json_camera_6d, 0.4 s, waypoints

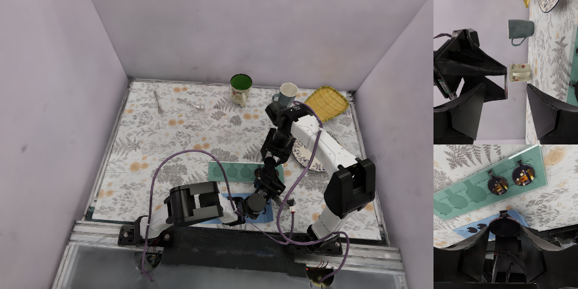R 203 58 881, -1 46 89, 89 41 -20, 44. L 197 81 879, 60 -70 38, -1 46 89, 61. Camera 937, 0 -47 -88
{"right": {"position": [0.203, 0.058, 0.881], "rotation": [0.454, -0.791, 0.410, 0.891, 0.408, -0.199], "gripper": 0.044}, "left": {"position": [0.197, 0.081, 0.879], "rotation": [0.798, 0.539, -0.271, -0.013, 0.465, 0.885], "gripper": 0.061}}

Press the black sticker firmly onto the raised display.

{"right": {"position": [0.203, 0.058, 0.881], "rotation": [0.452, -0.791, 0.413, 0.892, 0.407, -0.197], "gripper": 0.038}, "left": {"position": [0.197, 0.081, 0.879], "rotation": [0.797, 0.538, -0.274, -0.007, 0.463, 0.886], "gripper": 0.036}}
